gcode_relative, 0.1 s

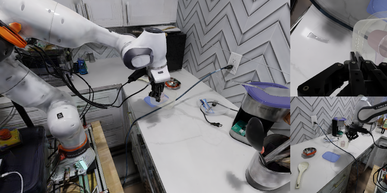R 432 -52 145, 13 9 -99, 84 52 16, 6. Camera 114 -558 577, 36 74 -57, 90 -44 -1

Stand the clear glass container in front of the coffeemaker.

G91 G1 X-0.9 Y-14.5 Z-0.4 A0.0 B0.0 C0.0 S0.0
